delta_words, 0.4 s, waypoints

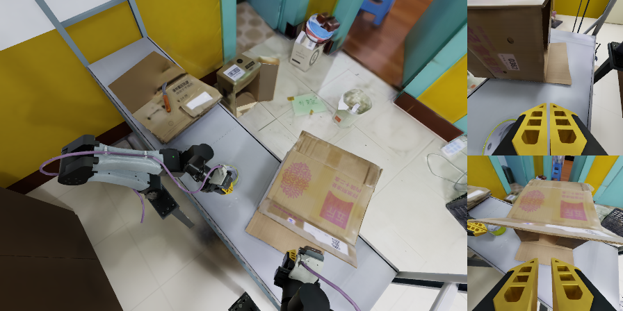R 170 649 22, 30 56 77, 94 -1 -35, 13. L -14 785 243, 78 51 -36, -42 -1 -91, 0. Camera 914, 0 90 44, 100 0 0

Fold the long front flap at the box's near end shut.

R right 14 up 26 away 35 tipnear 9 cw 12 tipleft 7 close 1 L right 0
